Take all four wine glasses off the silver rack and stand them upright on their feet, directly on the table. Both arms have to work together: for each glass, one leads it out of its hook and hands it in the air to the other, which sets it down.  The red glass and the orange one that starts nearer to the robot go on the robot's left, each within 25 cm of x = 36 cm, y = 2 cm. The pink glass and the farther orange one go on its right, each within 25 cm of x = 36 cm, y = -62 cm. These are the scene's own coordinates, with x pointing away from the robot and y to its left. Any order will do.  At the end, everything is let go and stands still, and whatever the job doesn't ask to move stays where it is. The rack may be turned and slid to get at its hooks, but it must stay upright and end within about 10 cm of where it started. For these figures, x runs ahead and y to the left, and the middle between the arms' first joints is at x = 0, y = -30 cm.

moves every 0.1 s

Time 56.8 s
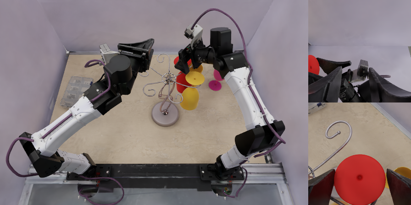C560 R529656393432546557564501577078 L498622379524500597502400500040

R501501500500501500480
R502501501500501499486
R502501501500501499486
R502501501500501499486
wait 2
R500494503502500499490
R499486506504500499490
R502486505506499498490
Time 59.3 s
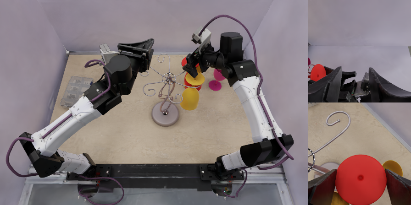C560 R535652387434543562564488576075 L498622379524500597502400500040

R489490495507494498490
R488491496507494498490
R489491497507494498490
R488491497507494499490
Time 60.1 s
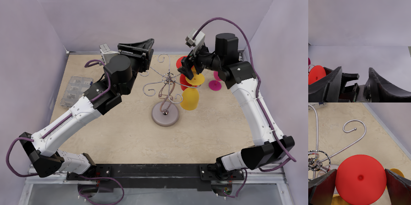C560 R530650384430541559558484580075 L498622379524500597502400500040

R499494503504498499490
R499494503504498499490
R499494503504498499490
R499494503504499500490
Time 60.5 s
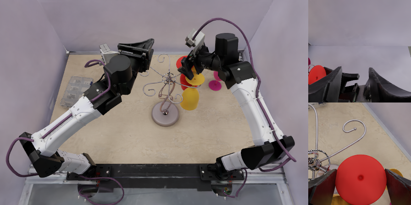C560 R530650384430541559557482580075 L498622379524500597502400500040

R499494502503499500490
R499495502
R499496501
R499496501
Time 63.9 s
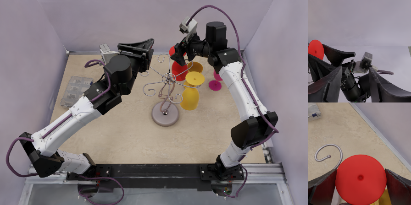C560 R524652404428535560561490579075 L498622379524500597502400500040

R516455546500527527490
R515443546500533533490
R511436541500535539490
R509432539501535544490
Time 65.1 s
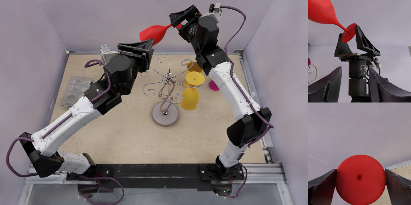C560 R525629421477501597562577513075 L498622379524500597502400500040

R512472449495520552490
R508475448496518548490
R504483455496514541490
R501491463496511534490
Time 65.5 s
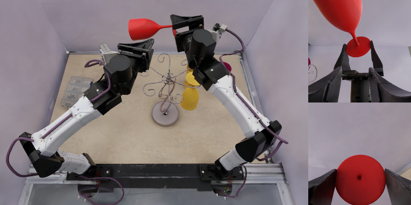C560 R521621403489499599520598503075 L498622379524500597502400500040

R501499473495508525490
R501504479495507517490
R506504486496506511490
R510503491497506506490
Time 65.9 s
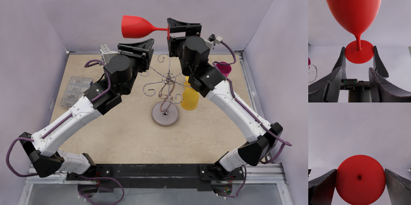C560 R516621398491500600504600500075 L498622379524500597502400500040

R515502494498506504490
R515501495499505502490
R514501494499504501490
R513501494499504501490
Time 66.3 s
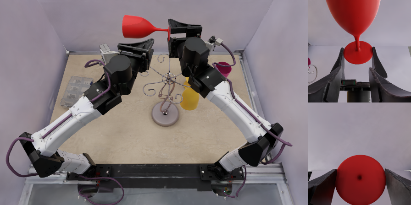C560 R517622398492501600502600499075 L498622379524500597502400500040

R512499495499504501490
R509498497500503501490
R504502500
R500505502
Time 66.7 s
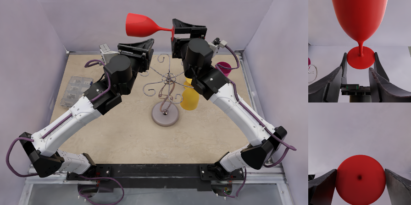C560 R521621396496501600501600499075 L498622379524500597502400500040

R498505502
R497503502
R498502502
R498502502
R498502502
R497502501
R497502501
R498502502
R498502502
R498502502
R498502501
R498501501
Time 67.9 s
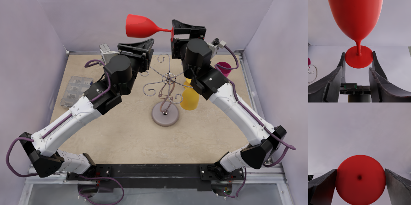C560 R520622396496501600501600499075 L498622379524500597502400500040

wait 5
L517498502500504498500
L535495504499507495500
L539496522499506495500
L539496538499505496500
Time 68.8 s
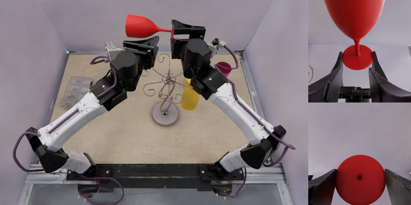C560 R520622396496502600501600498075 L504622383526501597500400501040

L529497542500503497500
L518495540
L509490531501501497500
L507486523502501496500
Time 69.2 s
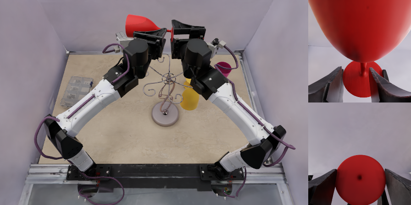C560 R520622396496502600501600498075 L509625395526503597500400503040

L507486513502501497500
L506492506
L506497502
L505498501
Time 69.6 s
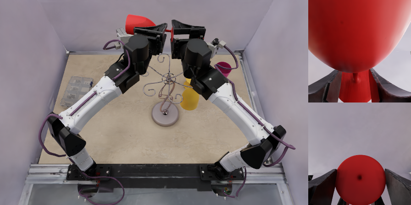C560 R520622396496502600501600498075 L510622398525501597498400501040

L505498501
L505498501
L504498501
L504499501
L502500500
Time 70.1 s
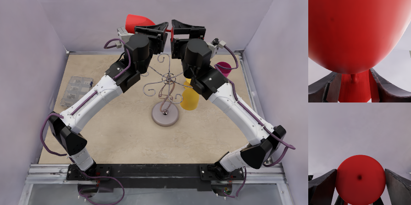C560 R520622396496501600501600499075 L511621398526500597498400501040

hold
hold
hold
hold
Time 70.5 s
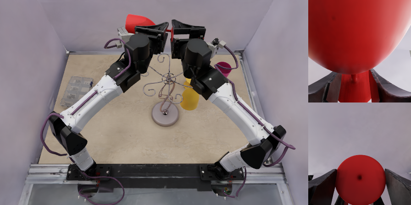C560 R520622396496501600501600499075 L511621398527501596498400501040

hold
hold
hold
hold
L500500500500500500460
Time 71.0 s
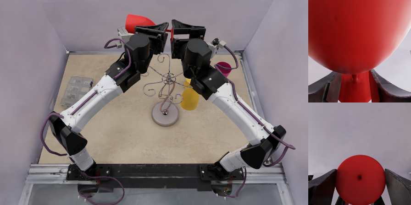C560 R520622396496501600501600499075 L511621398527501596498400502040

L500500500500500500460
L500500500500500500475
L500499500501500499492
L500499500501500499492
L500499500501500499492
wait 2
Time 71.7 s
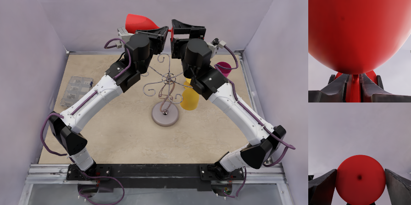C560 R520622396496501600501600499075 L511622398527501596498400502009

R500500500500500500515
R501500500500500500515
R501500500500500500514
hold
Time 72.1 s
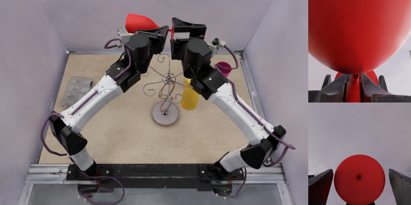C560 R520622396496501600501600499088 L511621398527500596497400501009

hold
hold
hold
R498515487495495486500 L488503502501500506492
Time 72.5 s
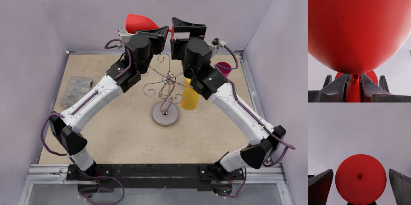C560 R520622396496501600501600499088 L511622398527500596497400501009

R496528474492490472500 L476507506502500511492
R503533466490486460500 L458519514503496519492
R511532462490483453500 L444521519504492523492
R519528462491482450500 L436525520505489527492
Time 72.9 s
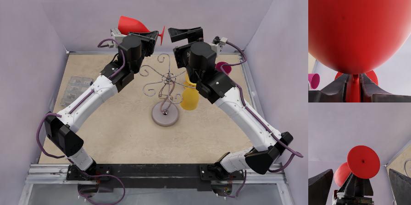C560 R520627388485511598531595494088 L500633405521507598514401504009

R523529464491480448500 L436527521505488529492
R527528467492480447500 L439533521505487530492
R529527466493478447500 L440538521504486531492
R531526464494477447500 L443542519503485531492
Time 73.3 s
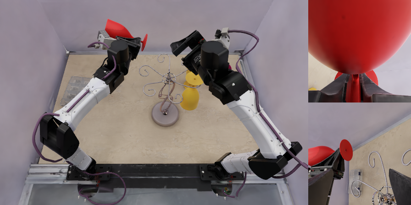C560 R527633380476526594570571498088 L482649412507511599541409508009

R532526463494476448500 L444543518503483532492
R534525464494475449500 L444542516503482532492
R534524464494475451500 L444543515503482532492
R531517471497477457500 L444548515501481532492
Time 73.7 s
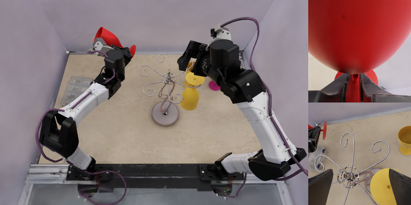C560 R535637372471542586593535514088 L466666416490511599564425515009

R527511477499479462500 L443554516500481532492
R521512486501484472500 L443559515497480533492
R516514493501488479500 L442559512496480533492
R512525496498493485500 L441556509495480533492
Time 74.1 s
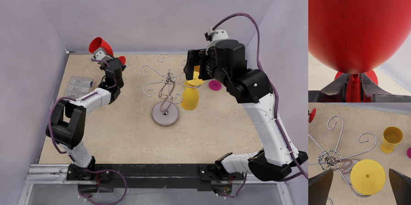C560 R539639369470548582595511528088 L451689420471511595581449530009

R510534495495496489500 L440553506495479533492
R508527496496498492500 L439556502493480532492
R506514498498499496500 L440559499491480531492
R505501500 L446557497491483527492
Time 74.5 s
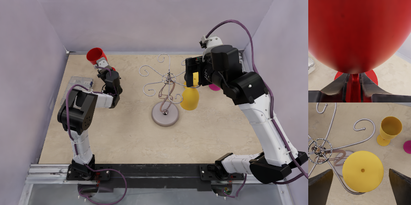C560 R541647368472555579595506530088 L434710421453508588586479547009

R505499500 L453553497491485523492
R504499500 L465543496494489516492
R504499499 L474536497496491512492
R503499499 L483526497498494507492
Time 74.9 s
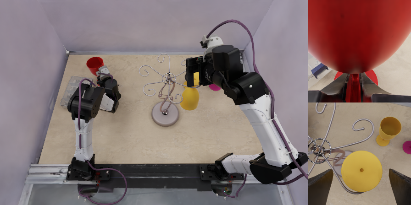C560 R541647368472554579595505530088 L425727420445508583583497556009

R502500500 L489522498499495505492
L492517499499496503492
L493515500499496503492
L494510501499497502492
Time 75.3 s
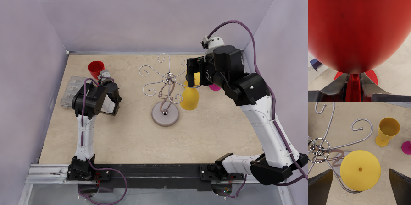C560 R542647367472554580595505531088 L423733419444508582583500556009

L494505502499497502492
L495502502499497501492
L495502502499497501492
L495502502499497501492
L495502502499497501492
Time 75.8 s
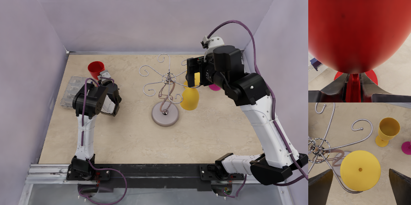C560 R542647368472554580595505531088 L423733419443507582582501557009

L495502502
L496502502
L498502500
L499503500
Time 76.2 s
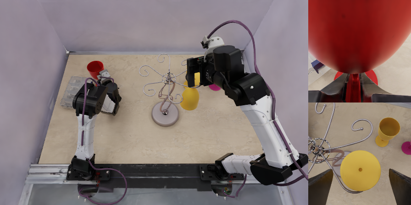C560 R542647368472554580595505531088 L422733420441506581581501559009

L500503500
L501502500
L501502500
L501502499
L501502499
L501502499
L501502499
L501502499
L501502499
L501502500
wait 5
R498503504502500501500 L501502499499501500532
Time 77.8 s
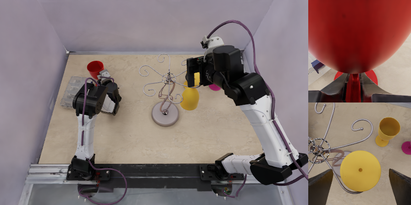C560 R542647368472554579595505531088 L422734420441507580581501559011

R496507509503499502500 L500501500499501500532
R496513509503499502500 L500501500499500500528
R498510506503500502500 L500498500
R499506502504500501500 L500496500
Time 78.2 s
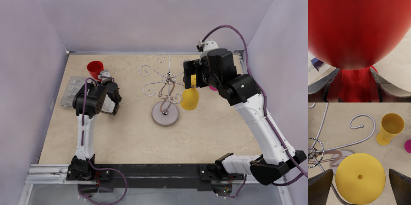C560 R540655371472556578595505530088 L422735420441509580581504559040

R501503499504500501500 L500495501
R502498498504500501500 L501495501
R502493498504500501500 L501495501
R501490499504500501500 L501495501
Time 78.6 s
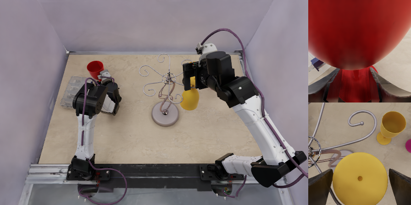C560 R540658371472556578595505530088 L422735420441509580581504559040

R502490498503500501500 L501496501
R502491498503500501500 L501496501
R502491498503500501500 L501496501
R502491498503500501500 L500497501
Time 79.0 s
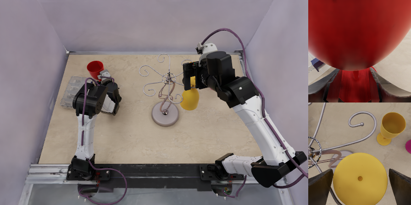C560 R540657371472555578595505530088 L422735420441508580581503559040

R502492498 L500497501
R501494499 L500498500
R500497500
hold
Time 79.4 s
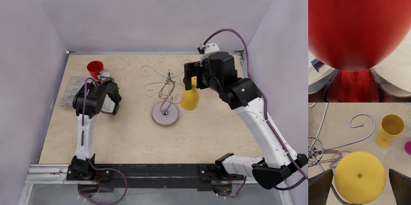C560 R541656370472554579595505531088 L422734420441508580581503559040

hold
R500499501500500500472 L505496491500499498500
R500499501500500500472 L510493482499499496500
R500499501500500500480 L521487473499500492500
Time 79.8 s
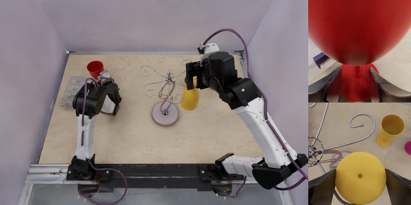C560 R541655370471554579595505531075 L423735417441509580581502559040

R500499501500500500487 L530478468499503488500
R499493502501500500487 L539459468504505483500
R499487504501500500487 L541448467506507479500
R501488500502499501490 L539442467507507476500
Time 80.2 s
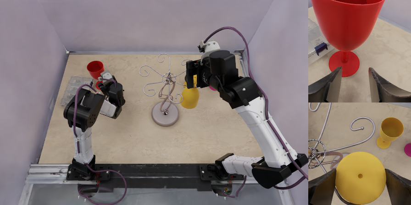C560 R541653371471552580595505531075 L436718409450512586584483552040

R503494494 L538442467507508475500
R508501490501500500490 L536446466506509475500
R511502488 L536452466504511475500
R511503486 L536456465502512475500
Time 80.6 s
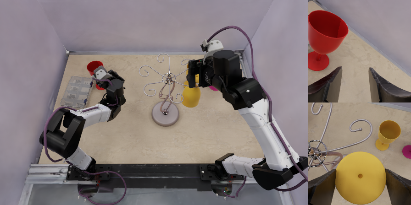C560 R542650369471549582595505531075 L448692401461509592579451538040

R509505486500500500490 L536455466502512475500
R503509485499498500490 L538450468502513474500
R500512484498497500490 L540442471504513473500
R495511485498496500490 L541439471503514473500
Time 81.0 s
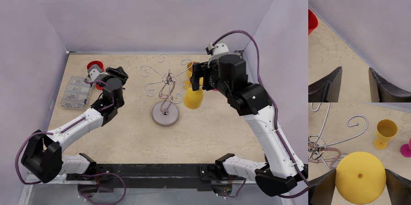C560 R545649366471548583595505530075 L459674392475508596568430524040

R492509486499495500490 L542440470503514473500
R488509488499495499490 L545443470501515473500
R486509489498495499490 L547445471500515472500
R485508493498495499490 L552448471499516472500
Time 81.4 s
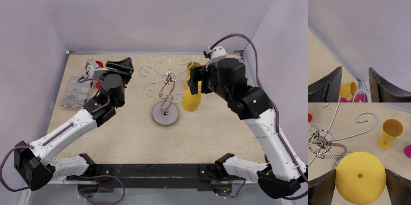C560 R541649363466547582593505536075 L475647382494503600541409505040

R486508496498496499490 L554449471498517472500
R486508500498496499490 L558454472497517474500
R484508502498496499490 L561460474496517477500
R486506507498497499490 L558472480495516483500
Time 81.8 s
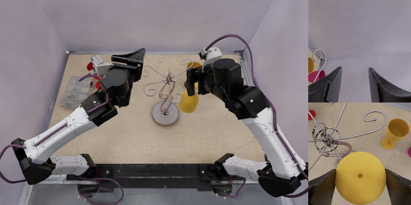C560 R538651362464549580592505539075 L492626372513498599512401497040

R489503510498499499490 L553481483495515487500
R492499508 L538491496496510492500
R495497505 L527496505497506496500
R497498501 L517502508497503499500
